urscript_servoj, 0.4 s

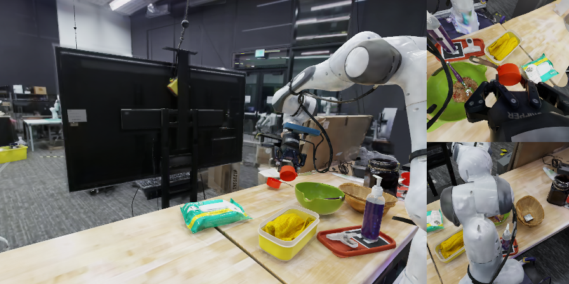R joints -9 16 -19 -104 24 84 4, 459 -124 168, -34 53 -78, 65 73 22, 60. Camera -20 613 429, 79 -59 -18, -60 -80 3
servoj([-0.1539, 0.2796, -0.3334, -1.8142, 0.4109, 1.4695, 0.0642])
rq_move(85)

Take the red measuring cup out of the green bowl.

servoj([-0.2710, 0.8345, -0.2166, -1.3144, 0.6101, 1.0868, 0.0968])
rq_move(200)
